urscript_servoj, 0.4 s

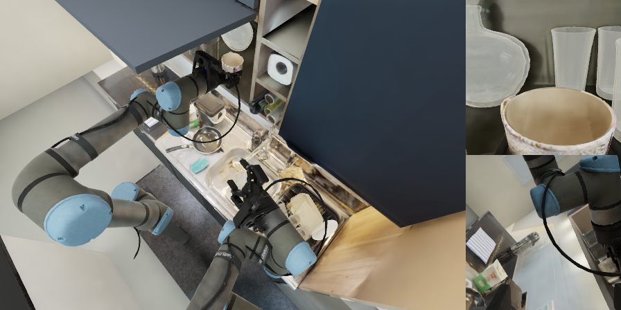R joints -72 -68 -136 8 147 -70, 320 -60 665, 22 97 -12, 57 -3 82, 88. L joints -76 -77 -116 -4 81 3, 592 225 723, 96 7 -26, 7 -100 0, 74. Camera 114 -256 1300, 33 33 -88, 71 -70 0
servoj([-1.2548, -1.1903, -2.3701, 0.1351, 2.5707, -1.2247]) # right
rq_move(0) # right
servoj([-1.3304, -1.3386, -2.0268, -0.0638, 1.4218, 0.0488]) # left
rq_move(38) # left

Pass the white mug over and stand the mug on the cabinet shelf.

servoj([-1.3303, -1.3362, -2.0277, -0.0689, 1.4217, 0.0472]) # left
rq_move(0) # left
